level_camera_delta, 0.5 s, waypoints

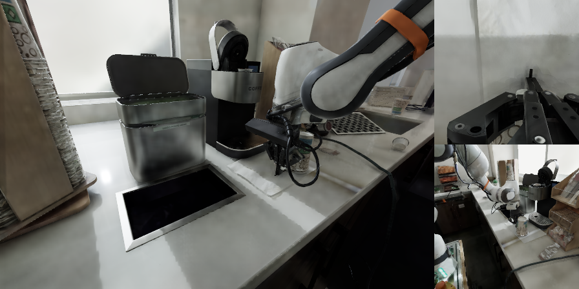R 204 299 462, 8 100 5, -58 0 82, 2. Camera 313, 1 42 91, 100 -3 0

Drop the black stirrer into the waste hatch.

R471470478485500520498
